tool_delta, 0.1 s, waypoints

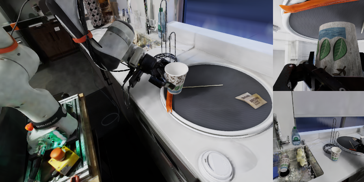R 107 367 429, 79 47 -39, 45 -1 90, 76. Camera 676, -11 67 73, 99 16 0

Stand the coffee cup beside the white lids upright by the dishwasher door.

R513509451504498501499
